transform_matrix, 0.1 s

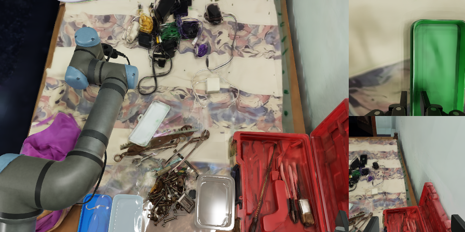R 270 -235 730, 80 -20 -57, -17 -98 10, 88. L 847 337 37, -2 -2 -100, -34 -94 2, 20. Camera 203 22 1160, 43 2 -90, 5 -100 0
right matrix: 0.578 -0.170 0.798 0.270 -0.016 -0.980 -0.197 -0.235 0.816 0.102 -0.570 0.730; gripper: 0.088
left matrix: 0.939 -0.345 -0.015 0.847 -0.345 -0.938 -0.015 0.337 -0.009 0.020 -1.000 0.037; gripper: 0.020

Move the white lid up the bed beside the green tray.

left matrix: 0.939 -0.345 -0.010 0.842 -0.345 -0.939 -0.016 0.325 -0.004 0.018 -1.000 0.082
